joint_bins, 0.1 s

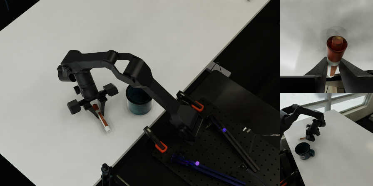R joints 15 137 103 -86 -20 33, 309 142 22, -54 20 -82, -39 -92 3, 15. Camera -233 573 1325, 32 -40 -86, -78 -63 0

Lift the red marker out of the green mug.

128 129 128 128 128 128 30
